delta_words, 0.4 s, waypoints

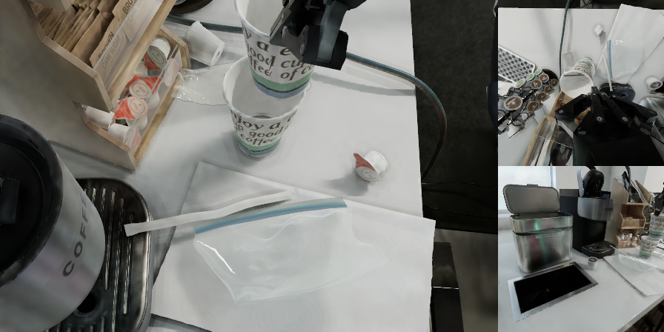R 31 302 269, -26 94 22, -7 21 -98, 2. Camera 550, 1 89 45, 100 -1 0

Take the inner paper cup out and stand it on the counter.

R right 69 down 2 away 27 tipleft 1 open 1
